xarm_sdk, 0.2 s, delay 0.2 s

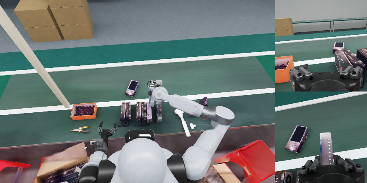R 595 -136 185, 58 2 -81, -9 -99 -9, 34. L 416 201 129, 95 -16 -28, -17 -99 0, 90. Camera -113 8 1256, 57 -3 -82, -8 -100 -2
right.set_servo_cartesian([595.3, -135.9, 185.2, -173.4, -35.0, -9.1])
right.set_gripper_position(320)
left.set_servo_cartesian([415.7, 201.2, 128.8, -179.2, -73.7, -10.3])
left.set_gripper_position(850)

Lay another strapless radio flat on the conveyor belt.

right.set_servo_cartesian([720.7, -126.4, 163.8, -145.7, -32.1, -35.0])
right.set_gripper_position(0)
